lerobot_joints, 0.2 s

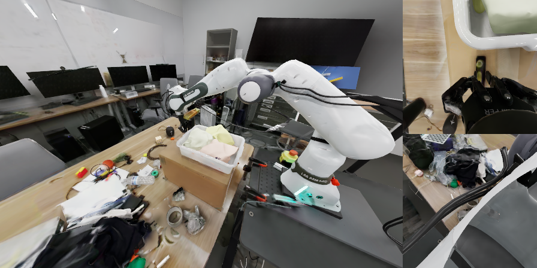R joints -3 59 -3 -62 -1 107 -1, 702 -68 284, -25 -2 -97, 4 100 -3, 26. Camera 272 515 789, 39 -72 -58, -87 -49 2
{"j1.pos": -2.9, "j2.pos": 58.9, "j3.pos": -3.0, "j4.pos": -62.0, "j5.pos": -0.9, "j6.pos": 107.3, "j7.pos": -1.1, "grip.pos": 26}

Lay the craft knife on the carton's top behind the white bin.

{"j1.pos": -3.7, "j2.pos": 58.2, "j3.pos": -2.3, "j4.pos": -63.8, "j5.pos": -0.7, "j6.pos": 109.8, "j7.pos": -3.9, "grip.pos": 0}
